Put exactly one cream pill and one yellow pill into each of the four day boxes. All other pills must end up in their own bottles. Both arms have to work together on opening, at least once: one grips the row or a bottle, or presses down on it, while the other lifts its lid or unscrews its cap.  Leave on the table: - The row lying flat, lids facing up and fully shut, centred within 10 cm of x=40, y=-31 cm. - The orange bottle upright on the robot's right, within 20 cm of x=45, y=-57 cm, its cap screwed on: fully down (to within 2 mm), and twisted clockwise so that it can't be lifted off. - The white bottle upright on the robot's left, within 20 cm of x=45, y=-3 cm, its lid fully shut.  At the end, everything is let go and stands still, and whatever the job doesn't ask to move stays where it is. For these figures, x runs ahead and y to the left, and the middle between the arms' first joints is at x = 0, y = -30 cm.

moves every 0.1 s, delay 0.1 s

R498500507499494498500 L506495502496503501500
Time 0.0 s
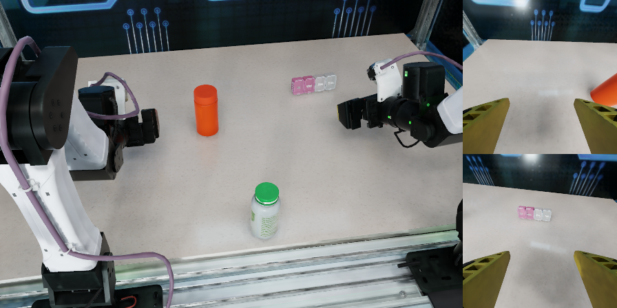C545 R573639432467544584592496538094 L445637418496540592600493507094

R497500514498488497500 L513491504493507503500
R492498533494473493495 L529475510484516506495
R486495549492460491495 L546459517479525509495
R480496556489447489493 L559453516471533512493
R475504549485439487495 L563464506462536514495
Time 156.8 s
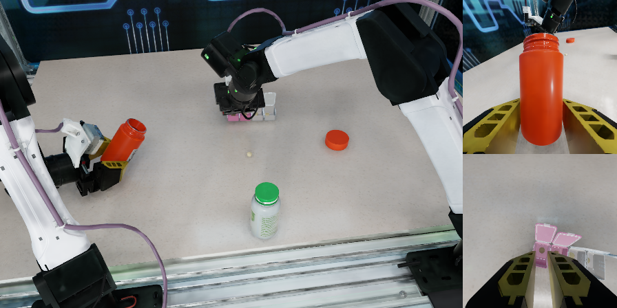C545 R502647438485579560597500523016 L447643394578524558556516419052

R508474465489490495500
R512476448478481491509
R513478435470474488509
R515483428464470486510
R516485426461468485506
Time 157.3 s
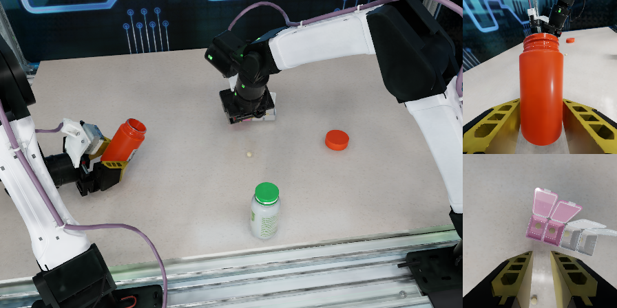C545 R507648427489591541593495537025 L447643394578524558556516419052

R515485435467473488506
R515490444472478490500
R513497458479485492500
R509497469485490494500
R504496478490494497500
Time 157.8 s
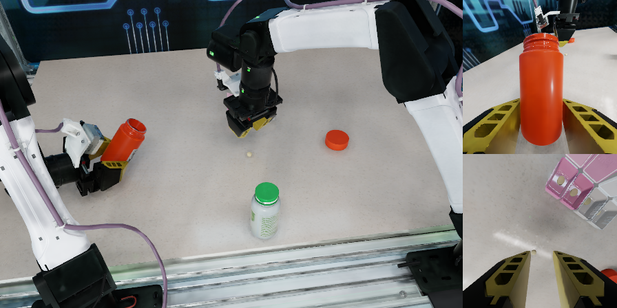C545 R510645414493599512580498559032 L447643394578524558556516419052

R501494482492496498500
R500494484493496499500
R500493485494497499500
R500495487495497499500
R501496490496498499500
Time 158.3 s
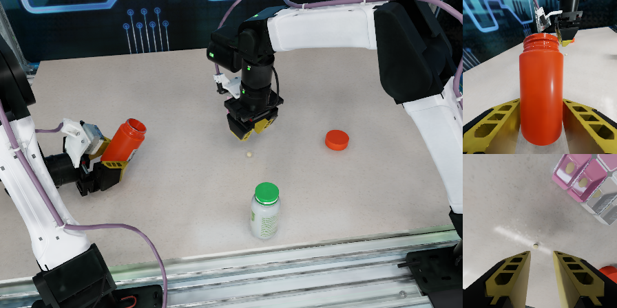C545 R511645411495600506578500562032 L447643394578524558556516419052

R501497494
R501499498
hold
hold
hold
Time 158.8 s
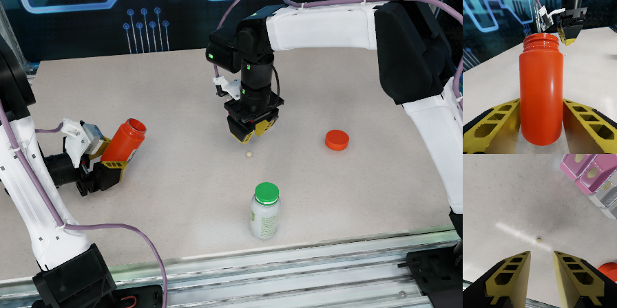C545 R511644408496600503577502563032 L447643394578524558556516419052

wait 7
R499502499
R498505497
R498511496
R498516494
R500521495
R500520497
R499519499
R499518500
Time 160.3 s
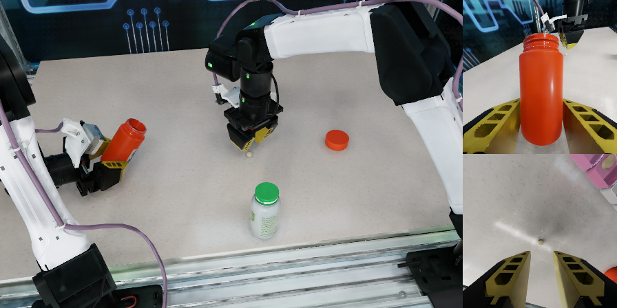C545 R511648407496600502577502564032 L447643394578524558556516419052

R500519499
R501520498
R502519498
R502517498
R502513498
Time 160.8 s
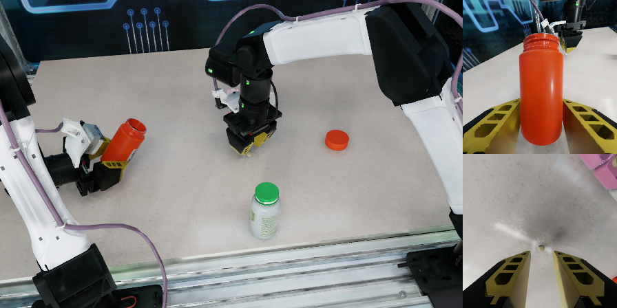C545 R510651407495600503577502564032 L447643394578524558556516419052

R502512497
R503511497
R503511497
R503511497
R503509497
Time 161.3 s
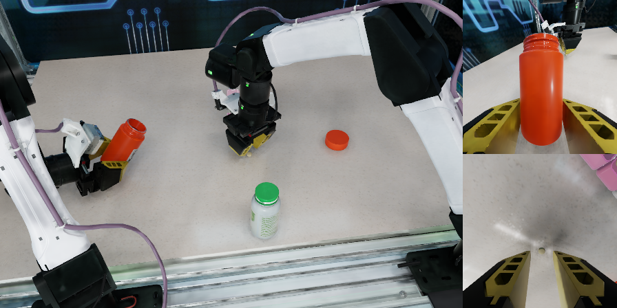C545 R510652407495600503577502564032 L447643394578524558556516419052

R501505498
hold
hold
hold
hold
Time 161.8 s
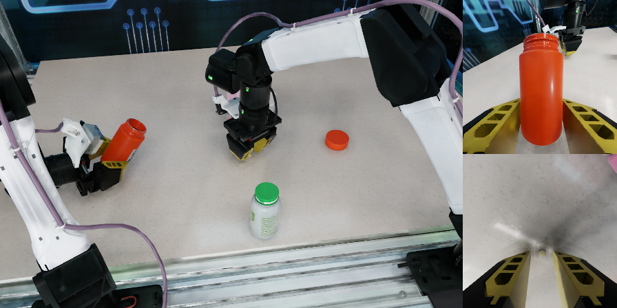C545 R511654407495600503577502563032 L447643394578524558556516419052

hold
hold
R500500500500500500475
R500500500501500500475
R500500500501500500488
hold
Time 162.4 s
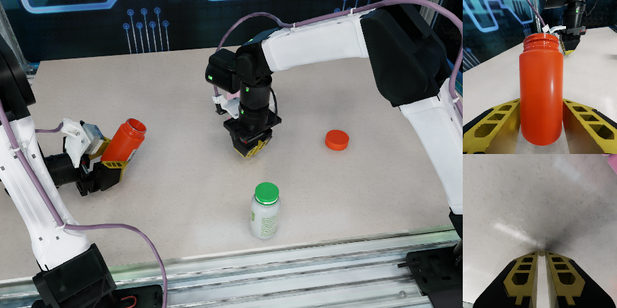C545 R511654407495600503577502563009 L447643394578524558556516419052

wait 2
R501495500
R501490500
R501478500
R500466501
R496454501502497503500 L503500501
R492446502504494505500 L506500502
R480438501508485510500 L514500505
R469430500512476515500 L523499507
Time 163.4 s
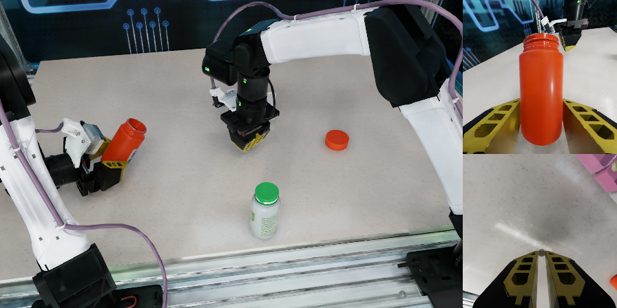C545 R509649407495600503576502565009 L448644394578524558557515419052

R457420501516468521500 L527497512
R450416503518464525500 L525496517502498502490
R444422505517467524500 L521495521503497503490
R439430506515470523500 L519493522504496503490
R441449503511479518500 L512492521505495504490
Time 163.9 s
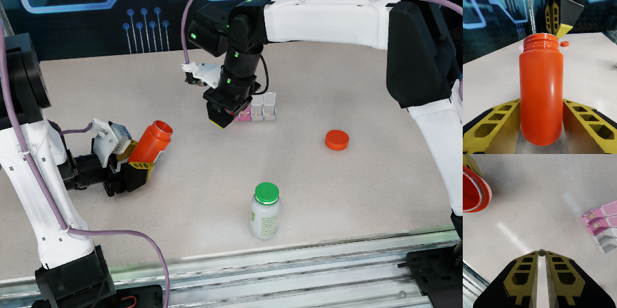C545 R494629407474596513550502587009 L461645395581523554553510416052

R446475500506486511500 L507493518505495503490
R462505496501492503500 L501496514504495503490
R476518493499495499500 L498498510503495503490
R489513493499496498500 L498501506502496503490
R492500497 L498502504501497502490
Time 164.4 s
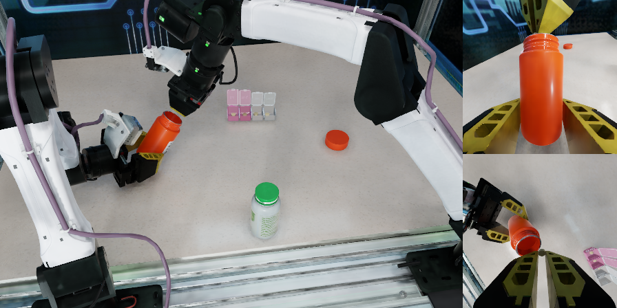C545 R476625407462591515537500593009 L464642399579523556555513417052

R494492501501498503500 L499502504501497502490
R495490503501499503500 L499502504502497502490
R495490503501499503500 L499502503502498502490
R495490503501499503500 L499502503
R496492503501499503500 L499501502
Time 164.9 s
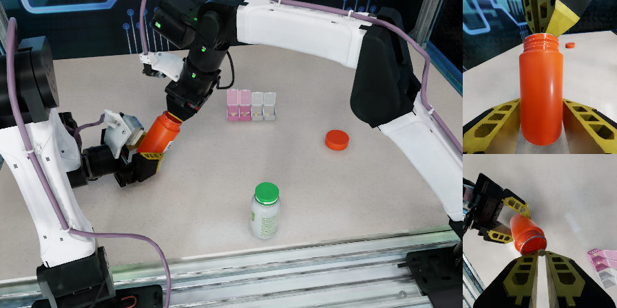C545 R475626406462591514536501593009 L464643400578523558556514419052

R497493502
R497494502
R497494502
R497494502
R499497501
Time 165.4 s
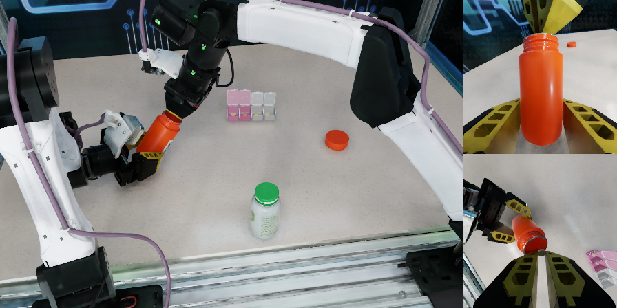C545 R474624406460591515536500593009 L464643400577523559557516419052

hold
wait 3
R498505500
R496508499
R496510498
R496511499
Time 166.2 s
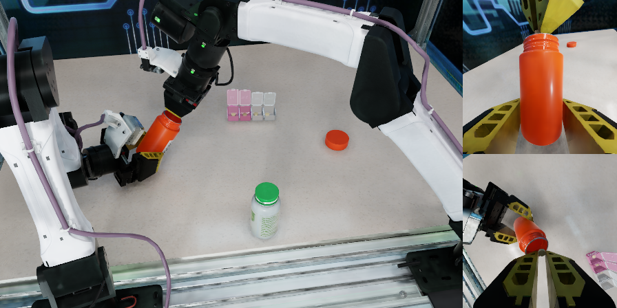C545 R474624406459590515535501594009 L464643400577523559557516419052

R497510499500500499507
R497507499500500500507
R497506499500500500506
R497506499
R497506498
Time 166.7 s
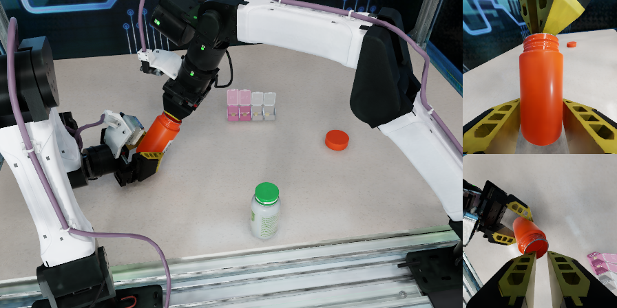C545 R473625406459590514535501594016 L464643400577523559557516419052

R498506498
R502501499
R505496500
R516486504500501499500
R527478507500503500500
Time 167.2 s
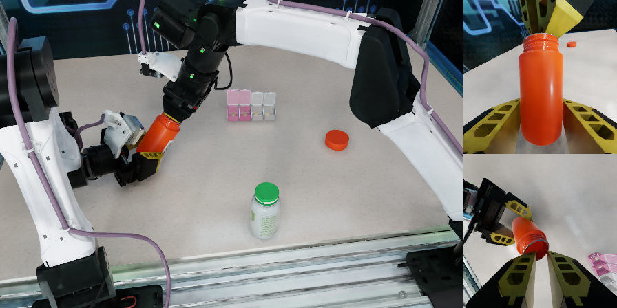C545 R473626406460590514535501594016 L464643400577523559557516419052

R548481510500507500509
R566482512501512501509 L499498501
R580487515502517502515 L507496503501501499490
R576487522505521507511 L517495504500502498490
R572488526508523509515 L541492506500505495490
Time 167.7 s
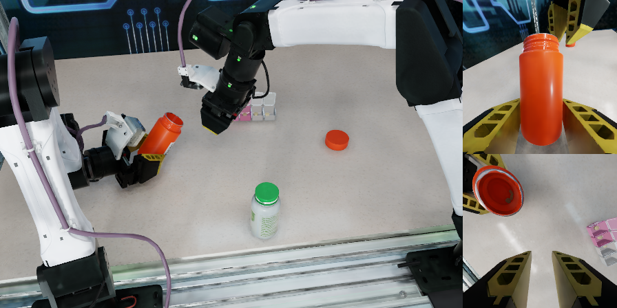C545 R493633405469594511542503591029 L465644400578524558556514419052

R571490527509524509510 L559492507499507492490
R571492528510524508515 L570490510498507490490
R573494528510524507510 L572484515500504489490
R574496528510524507515 L569478520502502489490
R575498527510524506510 L567474526504501488490
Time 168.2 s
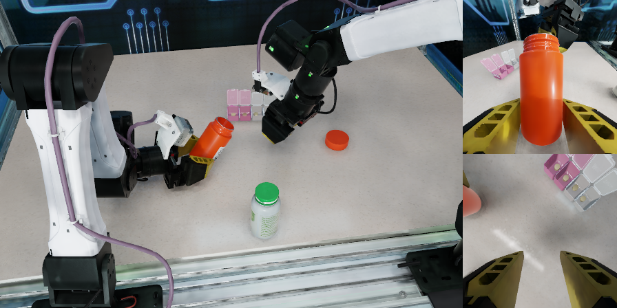C545 R529641409473594520566503575055 L494644396590520539540501408052

R574499526510523505514 L550473529505498489490
R572499525509522504509 L535476526505496491490
R556495522509517503508 L515481521504493493490
R540491519509513503500 L505485518505493495490
R520485515509506502500 L500487516505494497490
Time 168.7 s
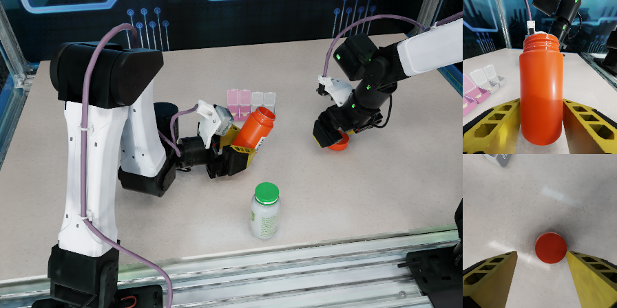C545 R558649414479593529585503552073 L512641400594512533534496406052

R509482512509503502500 L500488514505495498490
R505481511508502501500 L500487514506495498490
R505482509507502501500 L500488514506495498490
R506483507506502501500 L500488512506496498490
R506483507506502501500 L500492507504497499490
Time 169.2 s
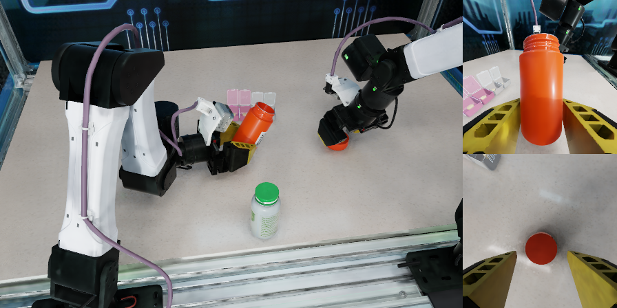C545 R560649416478592532586503551073 L512639402592510537537497407052

R505485506505501500500 L500496503
R503492504503501500500
R502498501
R502500501
hold
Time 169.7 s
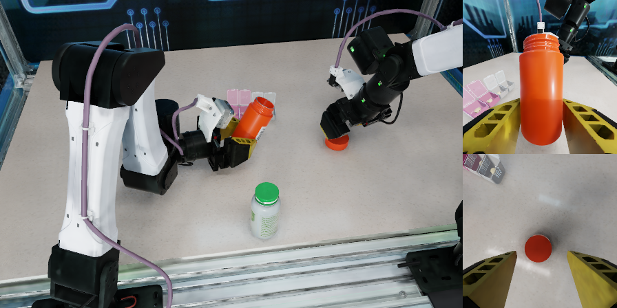C545 R561645417477590536587502550073 L512638404592508539539500408052

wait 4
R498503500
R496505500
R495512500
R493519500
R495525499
